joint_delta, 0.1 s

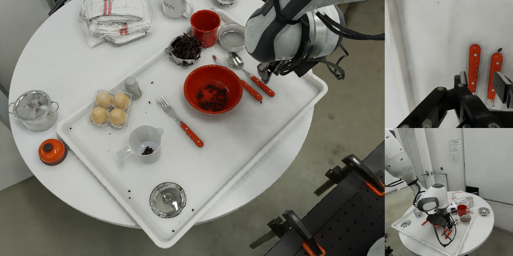R joints -10 37 -8 -126 18 164 -34, 505 -188 77, 2 -1 -100, -2 100 -1, 35. Camera 223 331 828, 35 -29 -89, -64 -77 0

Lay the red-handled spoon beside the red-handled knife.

R544377444430465432522522
